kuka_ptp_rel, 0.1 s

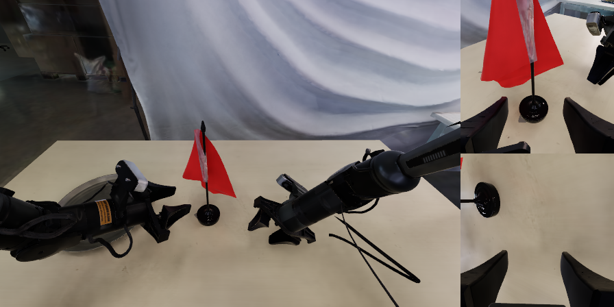R joints 13 104 -39 69 35 -35, 268 -106 53, 12 57 -81, -16 -79 -59, 58. L joints -15 93 -21 46 -52 -17, 295 91 132, 58 -72 -38, -78 -63 0, 59. Camera -6 -12 484, 80 -3 -60, -2 -100 2

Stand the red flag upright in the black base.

R: GRIP(58.7)
L: PTP_REL {A1 0.09, A2 -0.14, A3 0.00, A4 0.22, A5 0.08, A6 -0.19}
L: GRIP(60.2)
